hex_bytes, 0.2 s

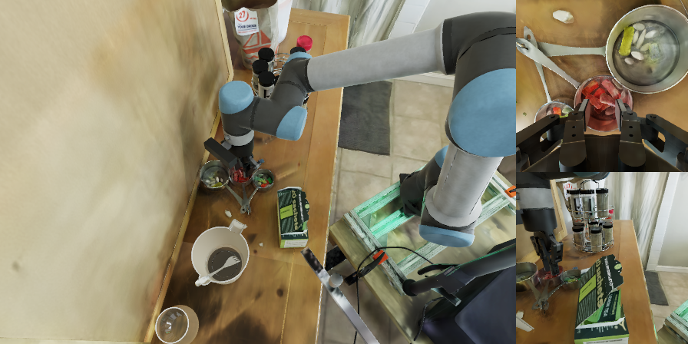R -46 846 445, 1 100 -10, -73 7 68, 31. Camera 891, 0 89 46, 100 0 0

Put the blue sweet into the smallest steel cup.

8007FE7F78008008008D9
